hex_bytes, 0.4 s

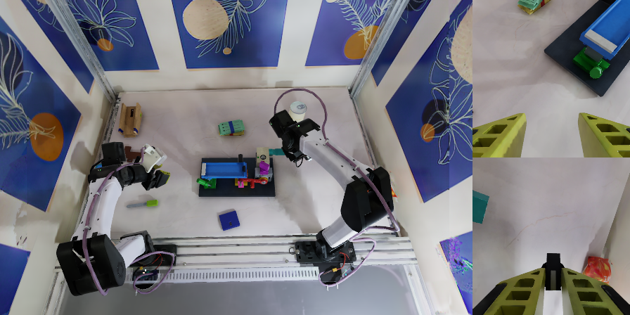R 227 795 491, 40 84 37, 81 -51 29, 12. L -272 805 423, 54 69 48, 67 -1 -74, 44. Camera 949, -2 86 51, 100 2 0

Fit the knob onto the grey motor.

90168F65E8ACA96A42FFF800800800800800800843
